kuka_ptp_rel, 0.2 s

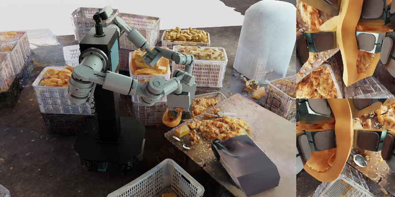R joints -20 97 16 -48 65 77 -31, 532 28 450, 11 20 -97, 98 -17 7, 4. L joints -138 -99 144 -63 -46 94 29, 525 68 449, -11 -22 -97, -99 -7 13, 5. Camera 456 -1499 1675, -9 82 -56, 99 10 0

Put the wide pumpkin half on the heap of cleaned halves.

R: PTP_REL {A1 0.62, A2 -0.24, A3 0.11, A4 -0.74, A5 0.36, A6 0.49, A7 0.52}
R: GRIP(12.6)
L: PTP_REL {A1 0.02, A2 0.12, A3 0.19, A4 0.12, A5 -0.08, A6 0.04, A7 -0.05}
L: GRIP(0.0)
